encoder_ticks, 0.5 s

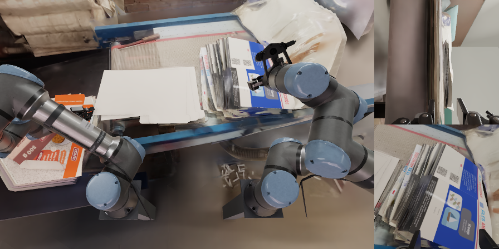R joints -25 -38 -126 -90 50 36, 360 -262 381, 67 -7 -74, 25 -92 31, 73. L joints -23 -139 -97 -124 43 90, 444 510 32, 42 -91 0, 0 0 100, 31. Camera -130 19 941, 47 -1 -88, -1 -100 0
1759,1621,619,1028,2620,2461,73,1791,469,943,635,2532,3068,31

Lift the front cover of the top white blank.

2045,1587,494,983,2450,2518,58,1774,478,922,646,2513,3067,0
